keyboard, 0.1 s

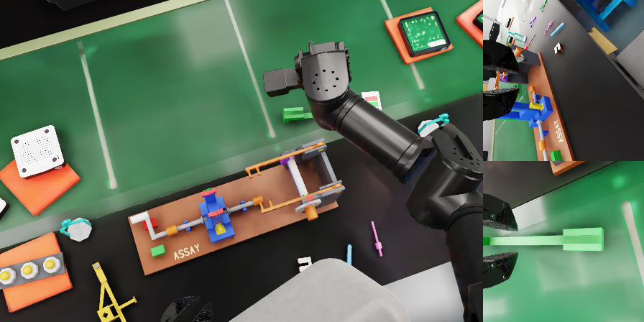R 222 1108 465, 26 96 2, -7 0 100, 29. L -73 964 20, 45 67 59, -88 23 42, 20. Camera 1142, 0 96 29, 100 0 0

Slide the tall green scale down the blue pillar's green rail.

R> f2
